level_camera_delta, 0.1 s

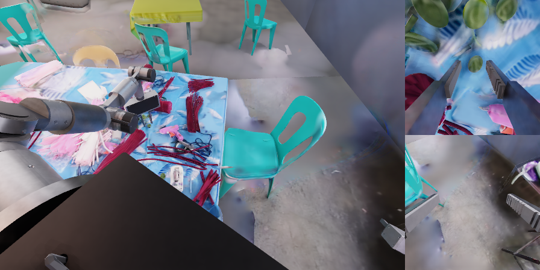R 649 691 171, 42 68 60, 82 0 -58, 92. L -295 736 712, -3 100 4, 83 0 56, 35. Base. Head 36 50. Camera 760, 0 76 65, 100 1 0

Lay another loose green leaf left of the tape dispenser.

R500500500500500500500 L501509500500500500499 B500500500
